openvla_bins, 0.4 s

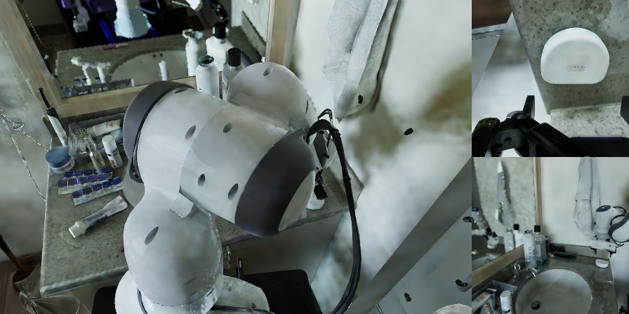R 237 79 972, 41 57 71, -11 -74 66, 87. Camera 853, 1 -66 -75

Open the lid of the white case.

127 135 137 132 150 108 254
